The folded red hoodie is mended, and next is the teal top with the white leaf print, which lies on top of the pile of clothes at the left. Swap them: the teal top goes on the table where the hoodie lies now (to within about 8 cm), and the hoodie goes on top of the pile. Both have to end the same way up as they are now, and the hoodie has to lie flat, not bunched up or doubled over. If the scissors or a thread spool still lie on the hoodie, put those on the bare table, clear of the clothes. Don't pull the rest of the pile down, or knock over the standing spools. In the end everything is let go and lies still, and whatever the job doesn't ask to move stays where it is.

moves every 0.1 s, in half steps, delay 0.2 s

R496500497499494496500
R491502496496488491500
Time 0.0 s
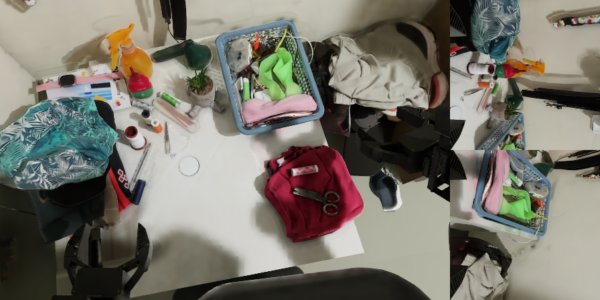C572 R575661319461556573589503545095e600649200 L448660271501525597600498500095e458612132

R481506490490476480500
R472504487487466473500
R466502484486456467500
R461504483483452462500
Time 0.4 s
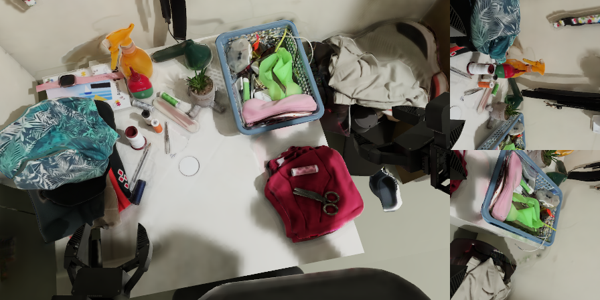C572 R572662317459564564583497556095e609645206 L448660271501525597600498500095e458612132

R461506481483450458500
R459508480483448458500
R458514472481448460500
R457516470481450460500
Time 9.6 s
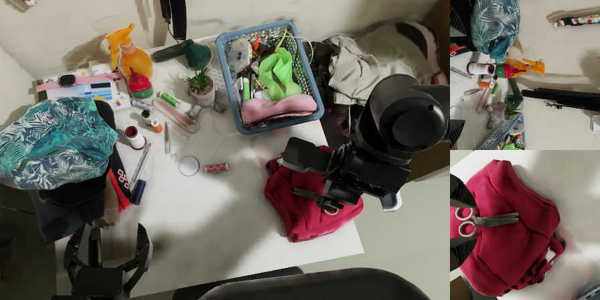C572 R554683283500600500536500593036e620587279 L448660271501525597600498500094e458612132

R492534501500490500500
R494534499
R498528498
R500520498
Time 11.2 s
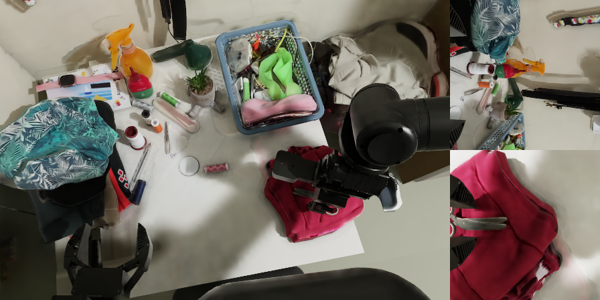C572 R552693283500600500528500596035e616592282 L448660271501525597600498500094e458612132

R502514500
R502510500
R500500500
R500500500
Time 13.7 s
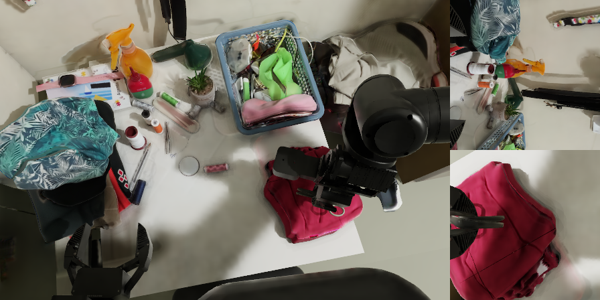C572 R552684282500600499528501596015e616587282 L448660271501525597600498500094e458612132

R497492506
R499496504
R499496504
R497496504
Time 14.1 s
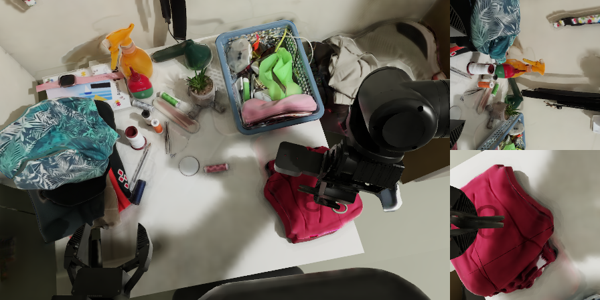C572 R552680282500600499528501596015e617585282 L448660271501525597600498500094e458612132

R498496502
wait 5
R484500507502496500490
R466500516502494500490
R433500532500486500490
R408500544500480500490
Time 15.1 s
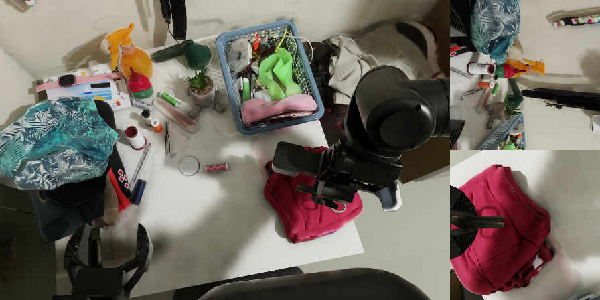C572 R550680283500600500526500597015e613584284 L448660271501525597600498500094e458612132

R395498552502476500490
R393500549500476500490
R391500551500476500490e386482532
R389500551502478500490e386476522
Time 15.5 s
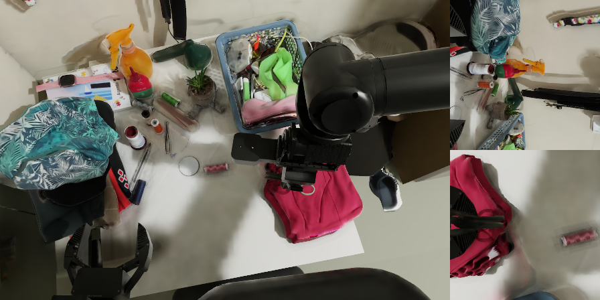C572 R531680292500600500511500599015e595584293 L448660271501525597600498500094e458612132

R394500556502478500490
R396504554500478500490
R402518555502484500490
R412534557502492498490
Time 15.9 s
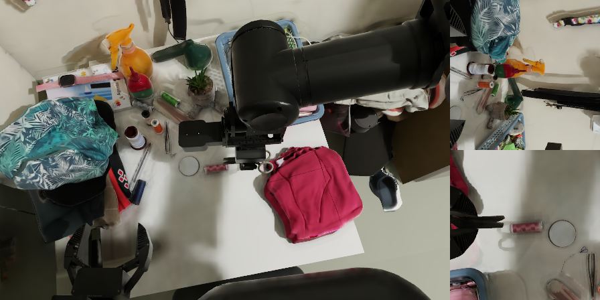C572 R508680303499600500493500600015e572582298 L448660271501525597600498500094e458612132

R436554551
R447564547
R472572531
R487572518e478566488
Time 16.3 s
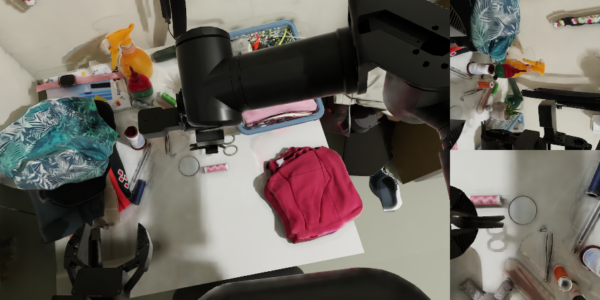C572 R490687313499600501487499599015e554584296 L448660271501525597600498500094e458612132

R501562508e498568491
R497552495
R497532495
R499522494
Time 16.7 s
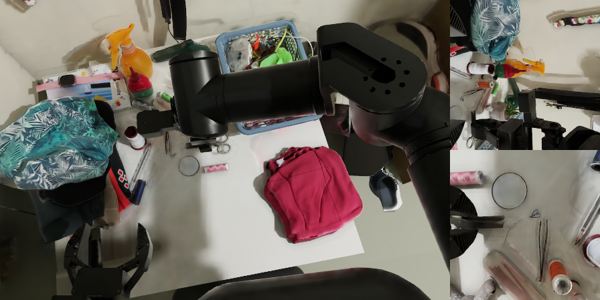C572 R487700318500600502487498599015e549595294 L448660271501525597600498500094e458612132

R500508498500500500520
R500504498498500500520
R500496498498500500517
R502492500500500500507
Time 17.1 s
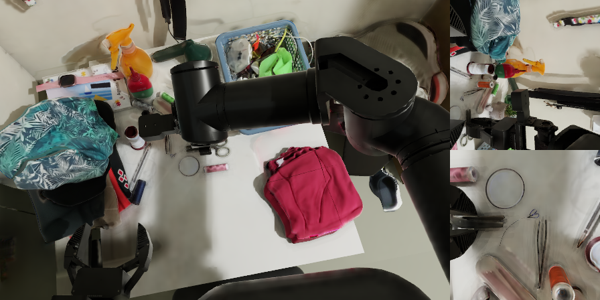C572 R487703317500600501487499599022e549600293 L448660271501525597600498500094e458612132

R502466498
R506442499
R513422494502496502500
R523414488500492502500e548456517
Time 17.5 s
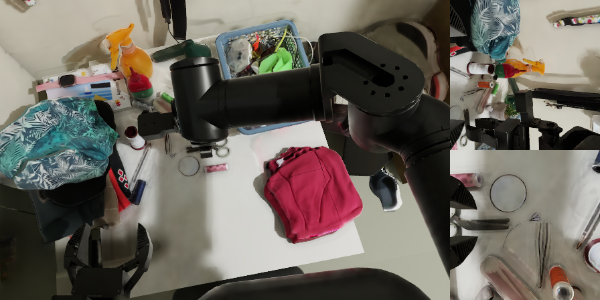C572 R488699316500600500487500599033e551597294 L448660271501525597600498500094e458612132

R547420476500480500517
R566432463502470500517
R588446455500464498513
R594454452500460498505
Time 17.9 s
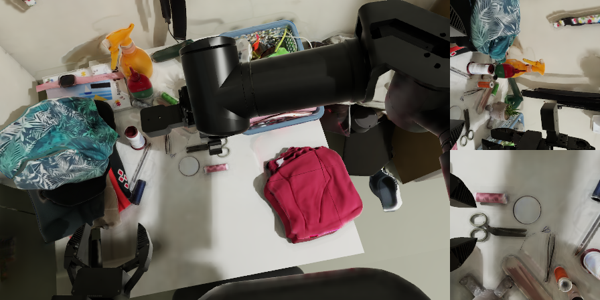C572 R495683313499600500478499597042e562587297 L448660271501525597600498500094e458612132

R602478456502458498500
R604500454500454498500
R610518453498452498500
R612524456498452498500
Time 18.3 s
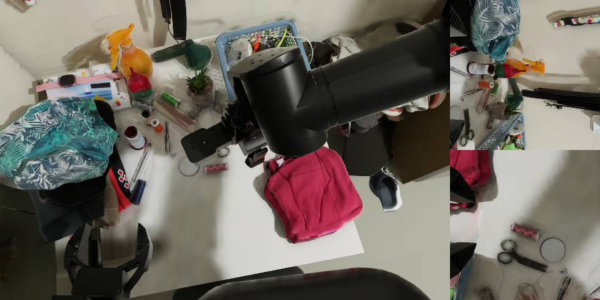C572 R513675304498600501450498587050e582574296 L448660271501525597600498500094e458612132

R617528452499454496500e597478459
R614528454499454496500e594484454
R600534455496464497500
R587536461496474497500
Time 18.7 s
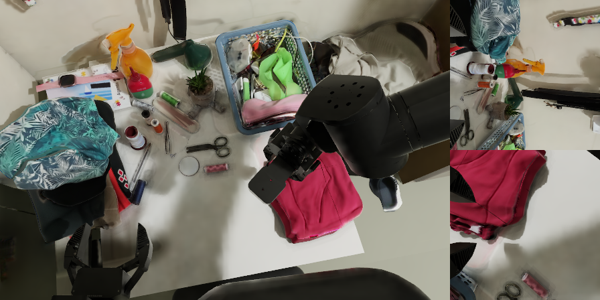C572 R534679296498600502422497563050e601567289 L448660271501525597600498500094e458612132

R558532474498486498500
R533526486
R513512494
R507506495
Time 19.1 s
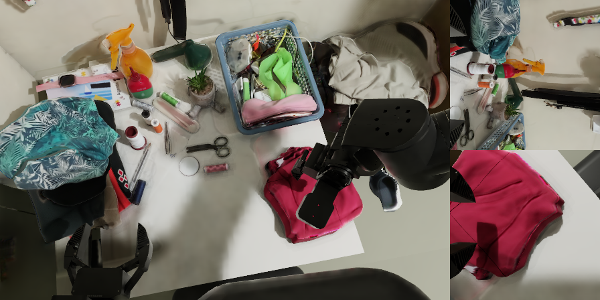C572 R548686290499600501413499549050e611566283 L448660271501525597600498500094e458612132

R502502498
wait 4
R501514494
R501526492
R504538491498498498500
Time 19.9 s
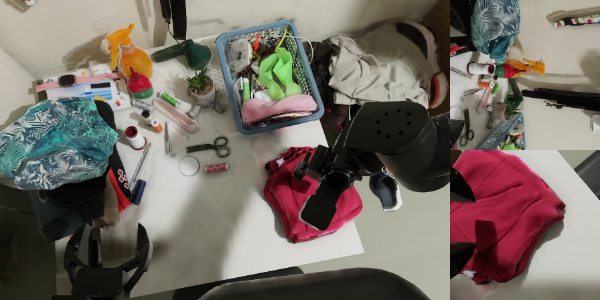C572 R549687289499600501413499549050e611567284 L448660271501525597600498500094e458612132

R503544492
R503532496
R502518498
R500506502500500500460
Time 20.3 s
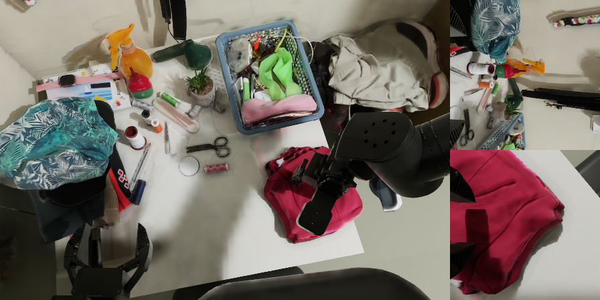C572 R550694287500600500412500548050e609571286 L448660271501525597600498500094e458612132

R500500502500500500460
R502500500498500498460
R504500499498502498477
R500500502500500500490
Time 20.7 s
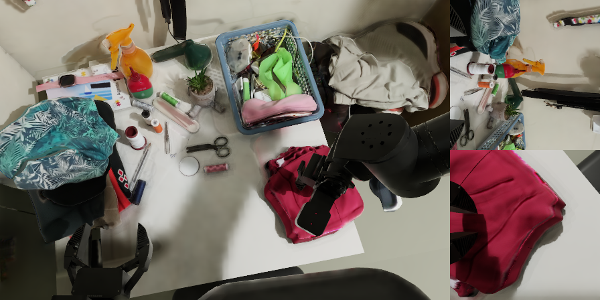C572 R549695288500600500412500548018e608572287 L448660271501525597600498500094e458612132

R500500502500500500492
R500500500500500500492
R500500500500500500492
hold
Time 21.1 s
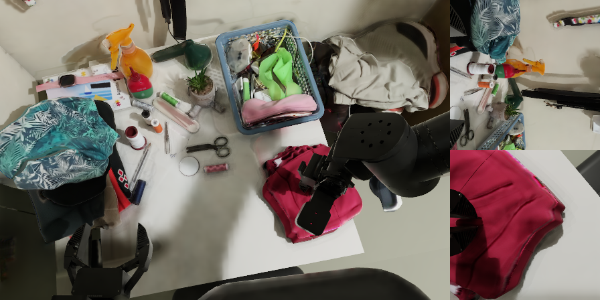C572 R550695288500600499412501548010e608571287 L448660271501525597600498500094e458612132

hold
R500486500 L487494504498500500500
R498474500 L474486507494502501500
R494446499 L444468516487504504500e416488501
R490424498 L422454524483506503500e391486508
R474422495502512502492 L411444528482510507500
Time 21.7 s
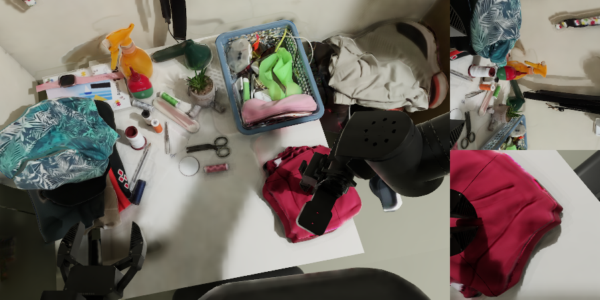C572 R550691287501600499413501548010e609569285 L444659272501529596600497500094e454612132

R460428495504524503492 L401440530482508509500
R443442487504540503492 L410442538480500507500
R428454483504554503492e458556541 L421444544480494507500e377530573
R419462477502556502492e435592553 L449452554479482502500e357528604
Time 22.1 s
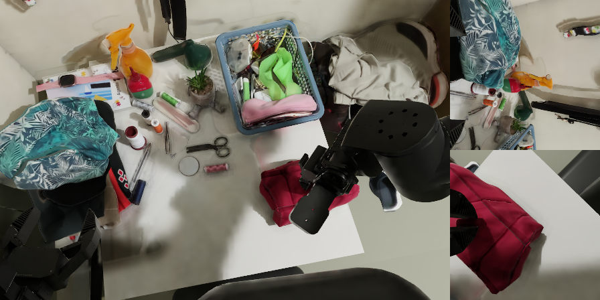C572 R545677285501600499421501561010e610566284 L427651276506544590600495496094e433613137

R413464474501558504492 L467468557474472499500
R409466477501560504492 L486474563472470495500e348474651
R407466473499564506492e377476536 L490478567469466492500e354430662
R397464473500580502492e365412528 L494486568465462491500e371394669
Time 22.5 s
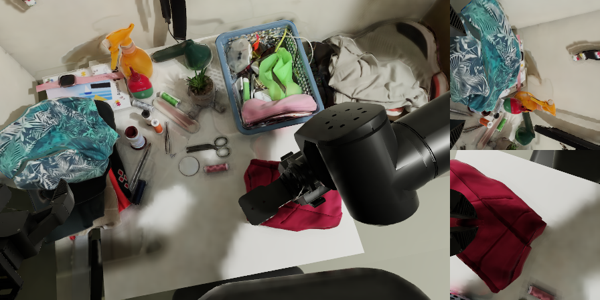C572 R533671281501600500451500587010e598580292 L418645286494559581599494512094e408616158

R374460468502596500492e354392518 L494490564465462491500e404368667
R357464471505612497492e346398510 L495492558469466492500
R347472482507626493492e347416504 L493490558471466493500
R347482494510632488492e356446498 L492488555472466495500
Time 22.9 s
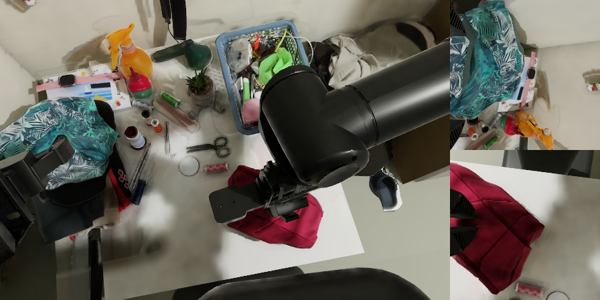C572 R521670273497600495472504596010e584578296 L417642298480577561592492539094e385595189

R356494500511630484492e369478496 L490488553472468495500
R376512501509612483492e393518496 L491492539480478496500
R402526492505586487492e419552497 L493494529490486500500
R439550480501542496492 L498500512494492499500
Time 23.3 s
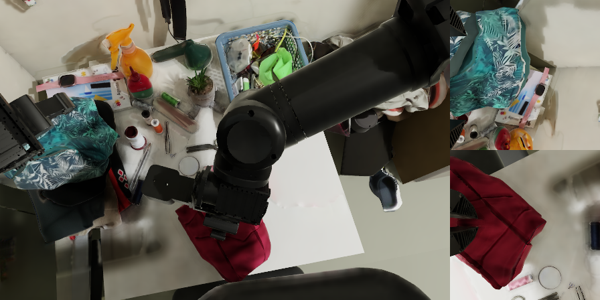C572 R495668268496600499537503593010e565572297 L416640308474588539580497560094e385570214

R459564480498518502492
R476574487498508500492e485596495
R485576493e495606493
R488566488
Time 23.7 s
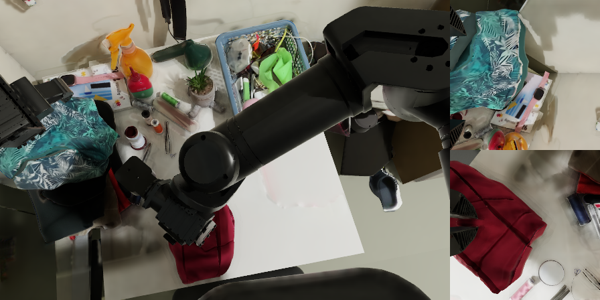C572 R483679266500600502563499577010e554583296 L416639311472590534577499564094e387565220

R491554492
R497536495e502550490 Le504488499
R500524498e510548492 Le504488499
R499512496
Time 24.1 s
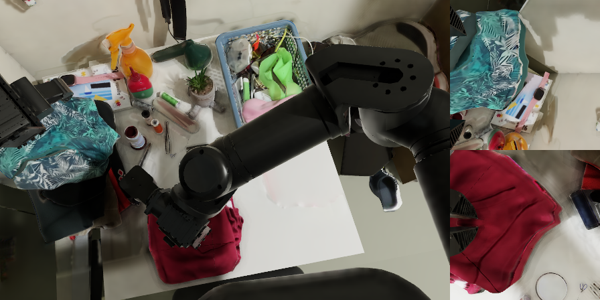C572 R481691266500600501564499577010e553597294 L416640311472590534577499564094e387565220

R496502497
hold
hold
hold
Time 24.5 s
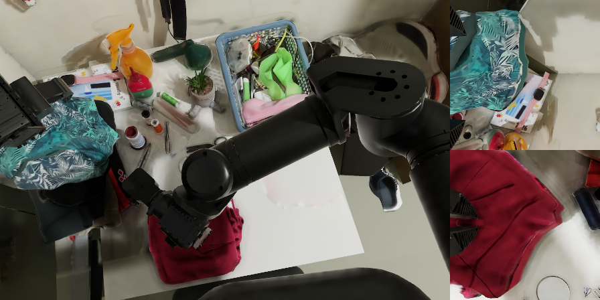C572 R481693265500600501564500577010e554603294 L416639311472590534577499564094e388564220

hold
hold
hold
hold
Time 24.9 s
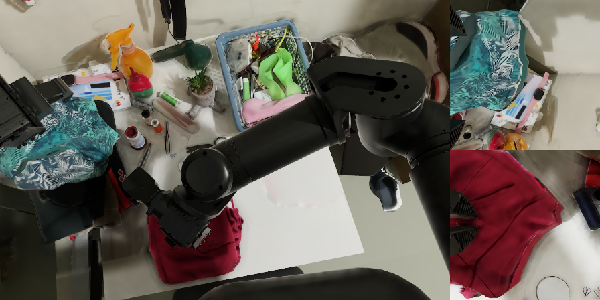C572 R481693265500600501564500576010e554603293 L416640311472590534577499564094e388564220

hold
hold
hold
hold
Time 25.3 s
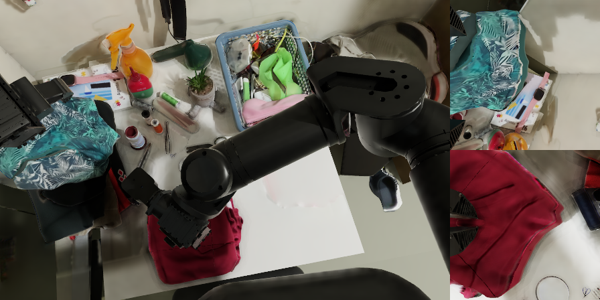C572 R481693265500600501564500576010e554603293 L416640311472590534577499564094e388564220

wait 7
R500500500500500500540 L497508506500500500460
R500498500500500500540 L494516509500500500460
R502496500500500500535 L487532518500500502460
R502496500500500500517e509512498 L483542525500500502467
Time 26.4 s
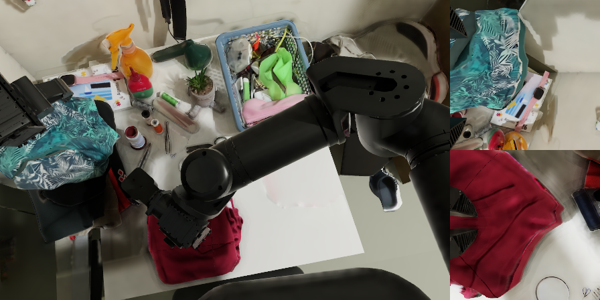C572 R481693265500600500564500576024e554603293 L416640311473590534577499564084e388564221

R506476503500500500506e516504503 L481548525498498502484
R509458506 L481548525498498500493
R518432513 L481554523
R527416519504500503500 L482560519
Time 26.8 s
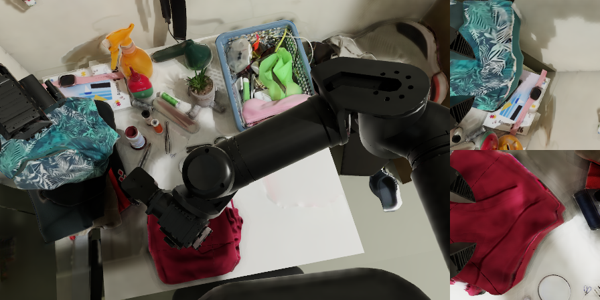C572 R482690265500600500564500576050e556603294 L413648317472590534577499564045e389564226

R559426531507502505500 L488568512
R588442541507504507500 L491572506
R611456549508504510500 L494554499
R617460550508504510500e647450485 L495534495
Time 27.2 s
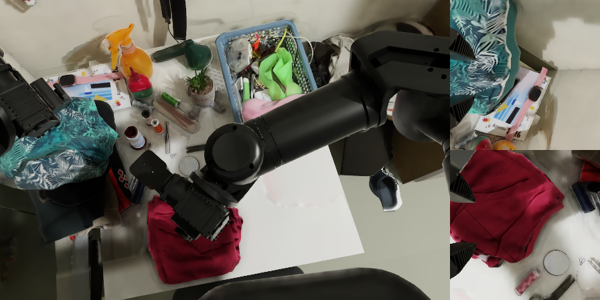C572 R491676270498600502565500576050e568595296 L411659321473590535577499564044e391566232

R621464549508506510500e649452467 L498514500500500502460
R623464551510506510500 L498506498500500502460
R623468547508506510500 L498500500500500500465e497508495
R621468549510506510500 L498500498500500500485
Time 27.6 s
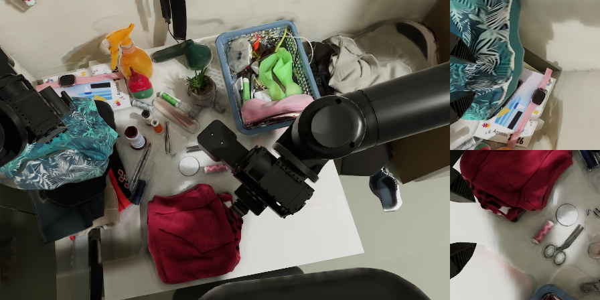C572 R515668280491599508568500573050e598587291 L410665321472590534576499564025e391568234

R622474553514510511500 L498500498500500500490
R622482553516512513500 L498500498500500500490
R623486549516512513500 L498500500500500500491
R625484550516514513500
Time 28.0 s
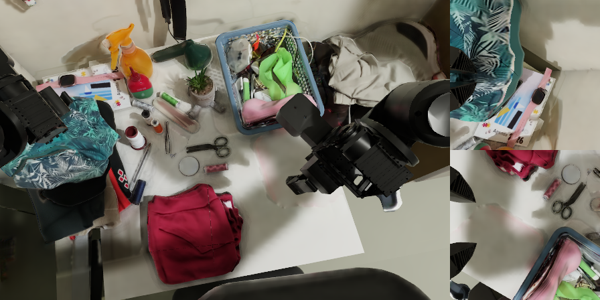C572 R541663291484597517572500570050e626583272 L410665321472590534577499564010e391569233

R623484549516514513500
R625484552516514513500
R625486550516512513500
R625486552516514513500
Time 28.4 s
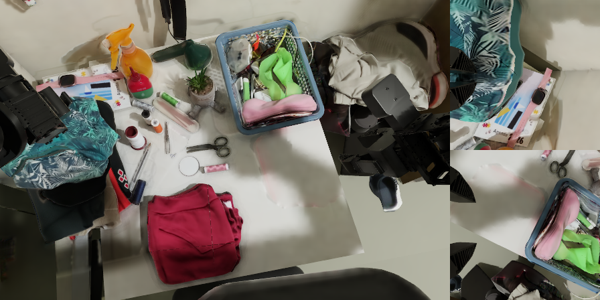C572 R566660301476593529577500564050e643583243 L410665321472590534577499564010e391569233

R595488538510512510500e505480420
R566492527507508505500e501474451
R535500509
R514500503
